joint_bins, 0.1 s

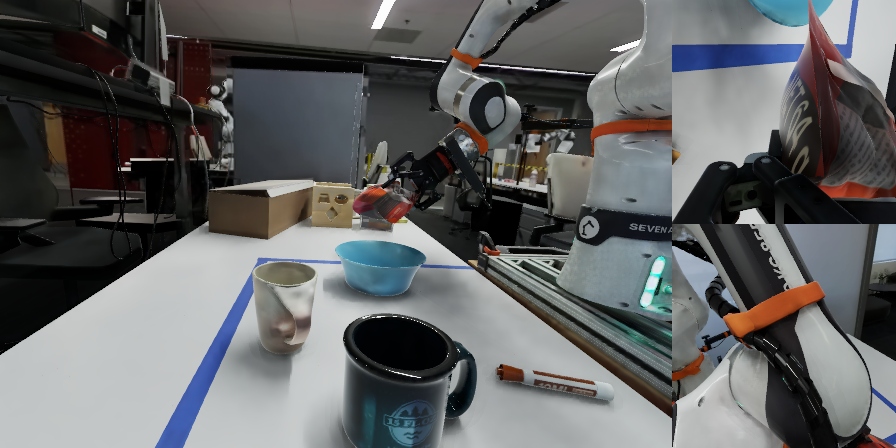R joints -19 -4 -42 -159 96 140 -62, 295 -306 154, 76 0 -65, 65 3 76, 73. Camera 500 466 258, -9 -97 -22, -100 8 6

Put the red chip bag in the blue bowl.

130 126 130 127 117 125 130 209
